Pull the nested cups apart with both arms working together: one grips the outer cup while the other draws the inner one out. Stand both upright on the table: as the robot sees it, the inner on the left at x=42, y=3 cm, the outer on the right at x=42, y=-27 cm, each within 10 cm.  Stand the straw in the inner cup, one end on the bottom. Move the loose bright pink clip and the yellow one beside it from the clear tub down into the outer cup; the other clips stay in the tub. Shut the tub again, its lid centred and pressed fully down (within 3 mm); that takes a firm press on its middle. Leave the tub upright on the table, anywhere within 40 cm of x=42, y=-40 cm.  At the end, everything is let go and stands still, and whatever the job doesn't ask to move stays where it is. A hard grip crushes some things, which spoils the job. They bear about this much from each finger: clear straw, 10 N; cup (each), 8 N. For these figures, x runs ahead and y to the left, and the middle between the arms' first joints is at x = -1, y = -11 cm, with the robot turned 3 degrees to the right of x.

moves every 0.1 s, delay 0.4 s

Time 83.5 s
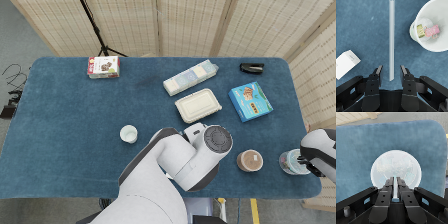C570 R629684268499600500494500400006e566546207 L528694272499600500589501545031e465554212

R492477499 L502506501
R491473501 L501506501
R491470499 L499506501500500500480
R491473499 L501502501500500500480
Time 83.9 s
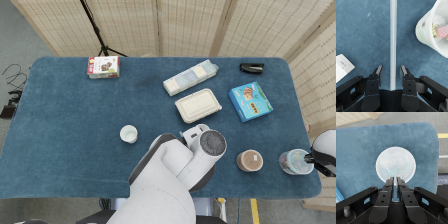C570 R628674268499600500494500400006e563543196 L528702272499600500589501545031e470558214

R490471501 L501499501500501499483
R495483500 L500490500500501500493
R501498498 L499482500
R503505499 L498478500
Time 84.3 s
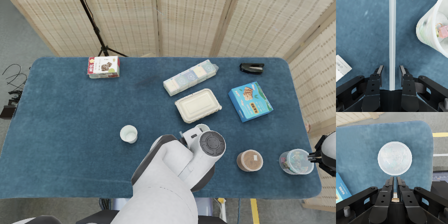C570 R625664268499600500494500400006e561542188 L528704272499600500589501545028e471559214

R502501501 L497488500
L497494500
L499494499
L500490500
